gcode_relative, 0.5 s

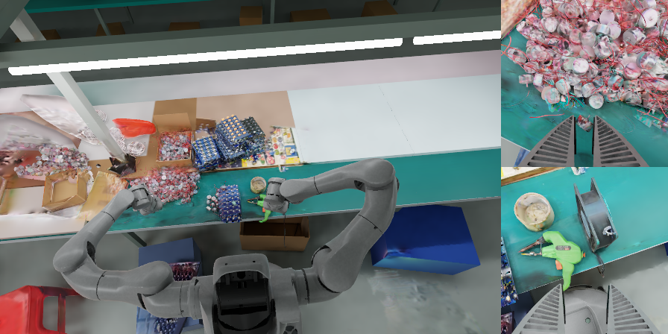R 401 -159 145, 22 -8 -97, -33 -94 0, 61. L 508 439 48, 28 12 -95, 38 -93 0, 25. Camera -114 -24 1307, 55 -3 -83, -9 -100 -3

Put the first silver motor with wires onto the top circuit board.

T1 G91 G1 X0.0 Y0.0 Z0.0 A0.0 B0.0 C0.0 S62.1
T2 G91 G1 X-4.1 Y-1.5 Z17.4 A0.0 B0.0 C0.0 S0.0
